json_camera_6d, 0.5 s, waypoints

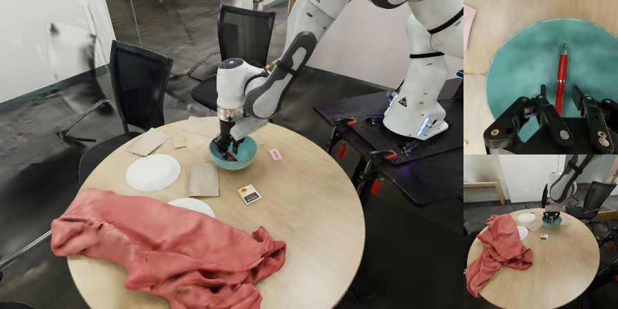R -5 -3 1036, 0 76 66, -76 43 -49, 44. Camera 699, 0 -76 -65
{"arm": {"position": [-0.005, -0.003, 1.036], "rotation": [0.650, 0.498, -0.574, -0.760, 0.426, -0.491], "gripper": 0.044}}

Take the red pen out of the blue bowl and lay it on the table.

{"arm": {"position": [-0.006, 0.008, 1.042], "rotation": [0.638, 0.500, -0.586, -0.770, 0.414, -0.485], "gripper": 0.032}}
